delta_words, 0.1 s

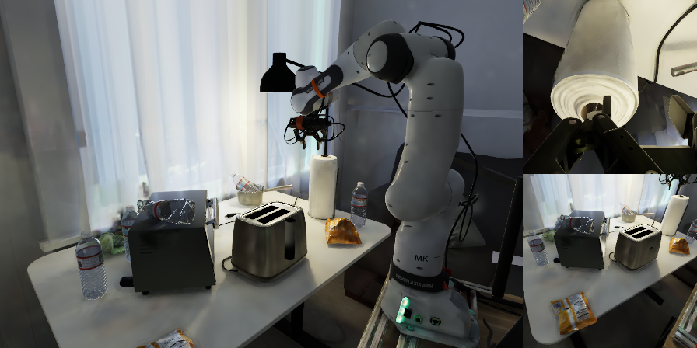R 219 230 1311, 16 92 36, -93 2 36, 56. Camera 567, 0 26 97, 100 0 0

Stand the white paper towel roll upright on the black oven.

R right 19 down 7 away 52 tipaway 1 cw 7 tipleft 1 close 1
